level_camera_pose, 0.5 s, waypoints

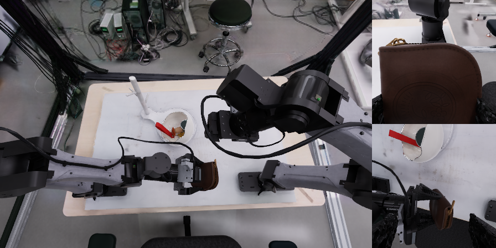R 85 467 175, -36 93 11, 93 35 9, 76. L 46 630 86, 92 39 -4, -5 1 -100, 78. Camera 737, -1 92 40, 100 1 0
R521617294464593511593535509076 L512657272592539496495501400078

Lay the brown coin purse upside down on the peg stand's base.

R521620280466594503594534503073 L512646272599511501501500400072
